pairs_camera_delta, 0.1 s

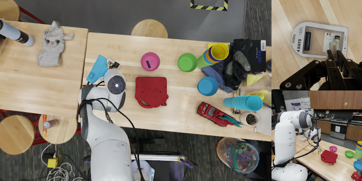R -148 -113 873, -23 -28 93, 52 -85 -12, 14. Camera 963, -3 -6 -100

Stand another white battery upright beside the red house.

position x=+20 y=+45 z=-7 rotation rx=-6.8 ry=+14.2 rz=-1.3 grip=-13
